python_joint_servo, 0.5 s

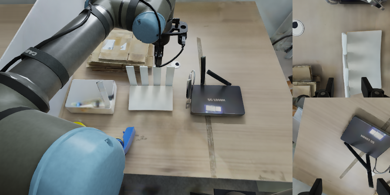R joints -72 -52 -114 -75 81 165, 369 -366 416, 48 1 -88, -45 86 -24, 81. L joints -105 -107 -84 -81 92 76, 551 27 228, -3 1 -100, -100 1 3, 44. Camera 78 20 791, 46 7 -89, 7 -100 -4
right.servo_j([-1.258, -0.904, -1.986, -1.311, 1.421, 2.883])
right.gripper.move(0.081)
left.servo_j([-1.827, -1.875, -1.462, -1.405, 1.597, 1.322])
left.gripper.move(0.044)

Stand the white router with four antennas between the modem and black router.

finish()
